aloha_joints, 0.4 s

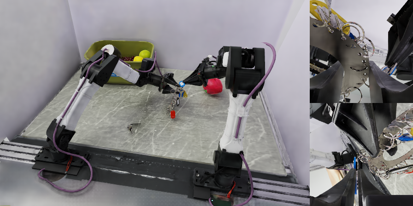R joints 1 107 79 -31 -64 26, 377 -139 180, 19 90 -39, 4 -41 -91, 3. L joints -29 142 96 26 69 -90, 384 -104 127, -16 -98 -11, 29 -16 94, 29. Camera -452 -143 705, 77 14 -62, 17 -98 0
[-0.509, 2.471, 1.669, 0.450, 1.205, -1.567, 0.33, 0.016, 1.872, 1.370, -0.550, -1.113, 0.447, 0.04]

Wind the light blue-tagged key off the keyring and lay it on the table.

[-0.478, 2.480, 1.571, 0.830, 1.162, -1.620, 0.11, 0.029, 1.851, 1.299, -0.426, -1.105, 0.407, 0.00]
